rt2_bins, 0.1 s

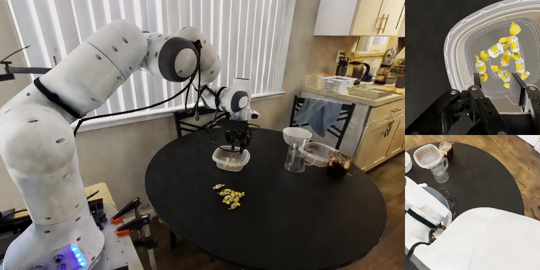R 716 156 86, -1 -2 -100, -32 95 -2, 40. Camera 51 -508 583, 52 75 -41, 82 -57 1

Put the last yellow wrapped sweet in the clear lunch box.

0 128 128 138 128 128 128 20
